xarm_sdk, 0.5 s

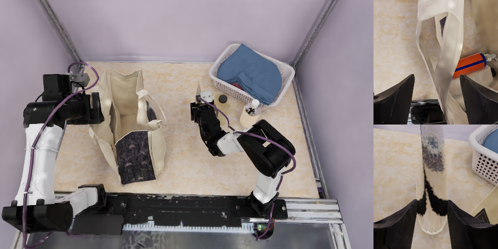R 402 -71 123, 97 20 -14, 20 -98 1, 43. L 253 307 262, 59 -6 -80, -1 -100 7, 66. Camera -159 -41 965, 48 2 -88, 2 -100 -1
right.set_servo_cartesian([402.2, -71.4, 122.5, 174.8, -81.7, 16.9])
right.set_gripper_position(422)
left.set_servo_cartesian([252.6, 306.6, 262.3, 174.9, -36.2, 2.7])
left.set_gripper_position(641)

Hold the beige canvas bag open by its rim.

right.set_gripper_position(5)
left.set_servo_cartesian([255.4, 306.8, 262.8, 174.9, -37.1, 2.7])
left.set_gripper_position(634)
